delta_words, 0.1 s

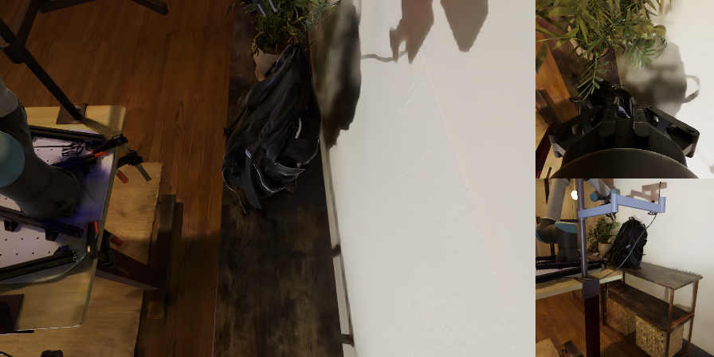R 2 470 731, 48 87 -7, 86 -49 -15, 23. Camera 903, 0 90 44, 100 0 0

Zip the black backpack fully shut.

R left 6 up 36 near 6 tipaway 0 open 1
